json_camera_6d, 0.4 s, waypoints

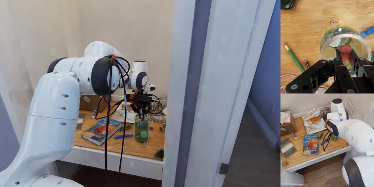R 9 142 1075, 4 91 42, -95 -9 29, 20. Camera 761, 0 -90 -43
{"arm": {"position": [0.009, 0.142, 1.075], "rotation": [-0.297, 0.411, -0.862, -0.954, -0.092, 0.285], "gripper": 0.020}}

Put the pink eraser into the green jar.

{"arm": {"position": [0.006, 0.162, 1.088], "rotation": [-0.282, 0.416, -0.865, -0.959, -0.122, 0.254], "gripper": 0.000}}
